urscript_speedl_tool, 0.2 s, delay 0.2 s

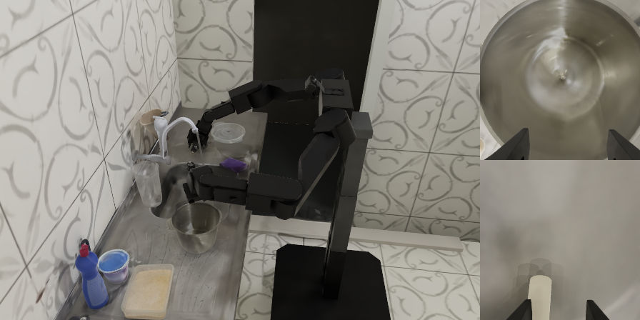R -246 1182 1845, -40 88 25, -90 -42 5, 29. L -154 986 1181, -14 93 35, 92 -1 40, 43. Camera 1226, 0 56 83, 100 0 0

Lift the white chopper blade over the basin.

speedl(in_tool([0.001, 0.002, -0.003, 0.00, 0.00, 0.00]), a=5) # right
rq_move(179) # right
speedl(in_tool([0.000, -0.002, 0.005, -0.01, -0.02, 0.00]), a=5) # left
rq_move(140) # left
